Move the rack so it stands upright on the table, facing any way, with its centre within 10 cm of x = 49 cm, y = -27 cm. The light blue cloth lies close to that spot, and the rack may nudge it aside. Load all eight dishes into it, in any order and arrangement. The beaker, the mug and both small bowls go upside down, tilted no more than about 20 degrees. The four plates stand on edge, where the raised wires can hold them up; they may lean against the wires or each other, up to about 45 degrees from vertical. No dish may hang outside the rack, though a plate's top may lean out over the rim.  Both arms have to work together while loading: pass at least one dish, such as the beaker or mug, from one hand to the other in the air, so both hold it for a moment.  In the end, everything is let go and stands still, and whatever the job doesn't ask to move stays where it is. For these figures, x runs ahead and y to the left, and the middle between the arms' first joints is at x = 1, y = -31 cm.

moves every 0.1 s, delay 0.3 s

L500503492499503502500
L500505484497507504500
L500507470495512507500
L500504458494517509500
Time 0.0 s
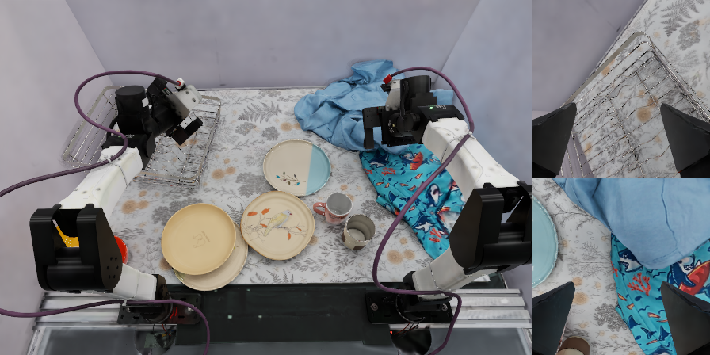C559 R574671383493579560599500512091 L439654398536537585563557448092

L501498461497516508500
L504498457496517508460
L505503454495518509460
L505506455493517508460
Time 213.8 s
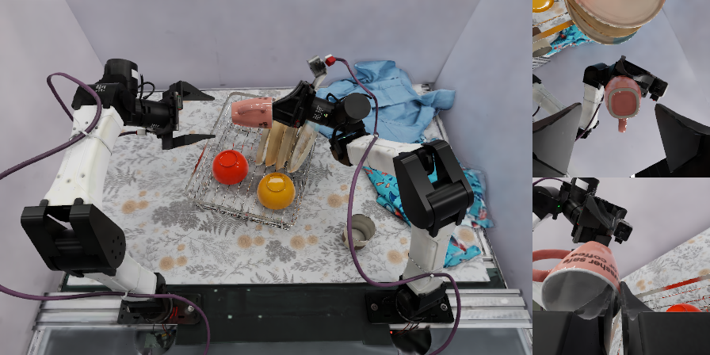C559 R493632378406472519499558582006 L467633370573559534498452588080

R500503500 L510498509
R500503500 L508499510501498503500
R500503500 L508504510500498503500
R500502500 L508506510500498503500
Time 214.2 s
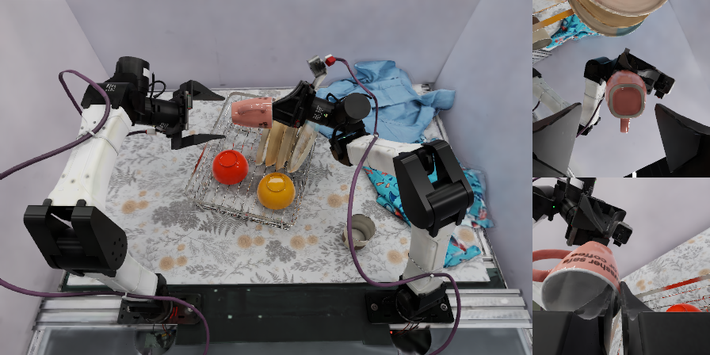C559 R493632378406472519499558582006 L473631369575558531500452588080

R500502500 L506507510500497503500
R500502500 L503506510501497503500
R500502500 L500506510501497503500
L499506510501497503500
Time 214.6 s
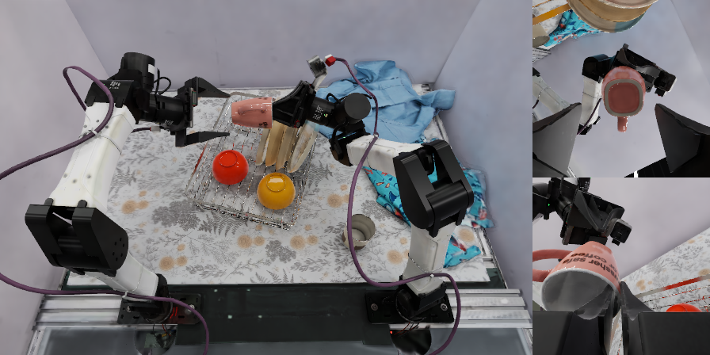C559 R493632378406472519499558582006 L476630369576558531501452588080

L499506509501498503500
L499506509501498503500
L499506508501498502500
L500504506
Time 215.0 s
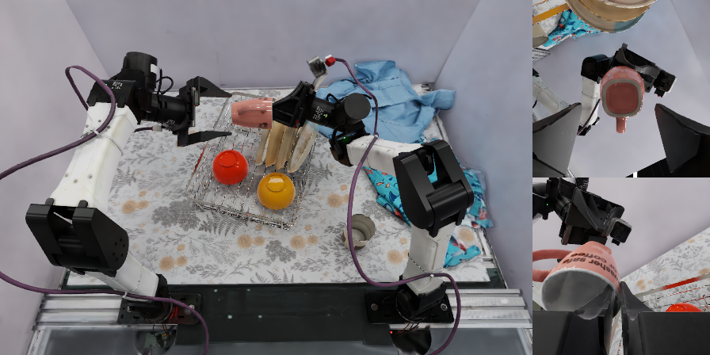C559 R493632378406472519499558582006 L476630370575558531500452588080

L500501503
hold
L500502499
L500502499
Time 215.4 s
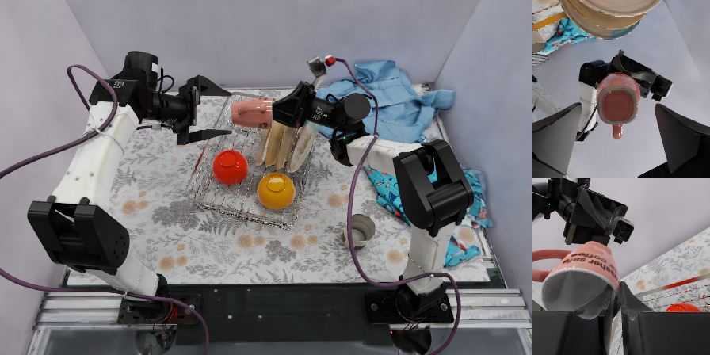C559 R493632378406472519499558582006 L476631372574559533500451587080

L500502499
L500502498
L500502498
L500502498
L500502498
L500502498
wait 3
L506498499
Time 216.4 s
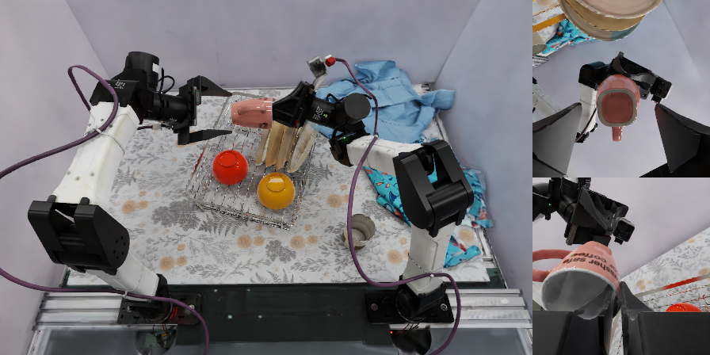C559 R493632378406472519499558582006 L476632372573559533500452587080

L510498499
L513498499
L512498500
L506498502
L505498503
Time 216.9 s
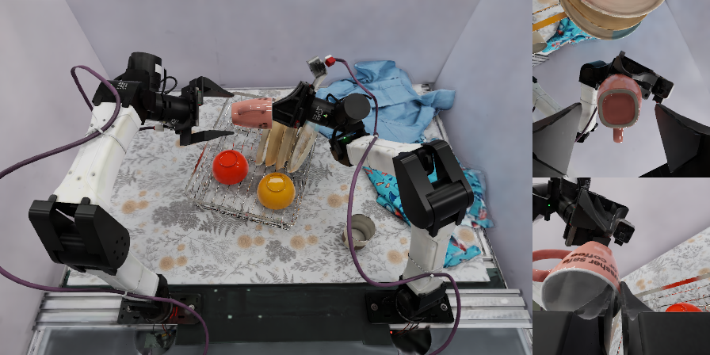C559 R493632378406472519499558582006 L479632371574559532501452588080

L505498502
L508498502
L508498501
L505499502
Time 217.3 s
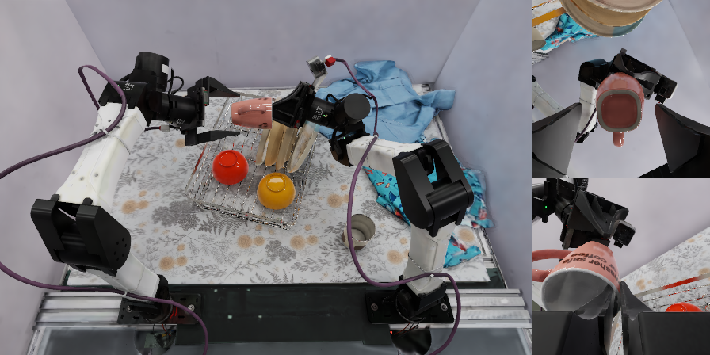C559 R493632378406472519499558582006 L481632371574559532500452588080

L501499502
L499499502
L499498502
L499498502501499501460
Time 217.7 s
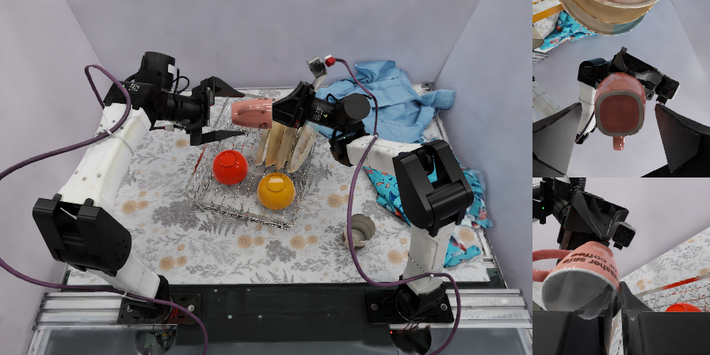C559 R493632378406472519499558582006 L483632371574559532500452588080

L499498501501499501460
L499498501501499501467
L499498501501499501482
L499498501501499501482
